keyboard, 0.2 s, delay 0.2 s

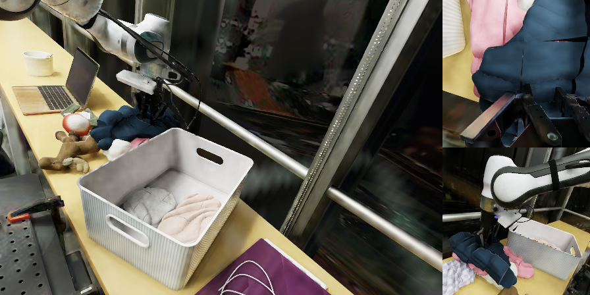R -179 421 853, 0 100 1, -90 -1 44, 37. Camera 540, 11 48 87, 98 -22 0

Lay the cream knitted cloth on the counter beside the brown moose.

> d7 r24 s13 x1
